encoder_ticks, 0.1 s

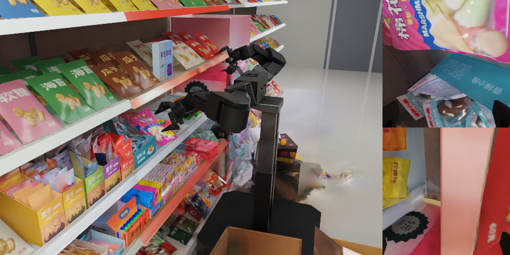R joints -33 95 -19 -142 -72 35 75, 262 -296 282, 92 0 -40, 40 3 92, 100. L joints 72 -102 -64 138 12 -44 -40, 306 395 126, 83 15 -54, -55 37 -75, 84. Camera -393 1723 644, 36 -87 -34, -92 -38 0
1673,3132,1836,432,1233,2450,2898,100,2862,888,1324,3623,2180,1546,1592,84

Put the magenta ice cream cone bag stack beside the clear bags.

1673,3132,1836,432,1233,2450,2898,99,2847,892,1291,3607,2114,1573,1622,85
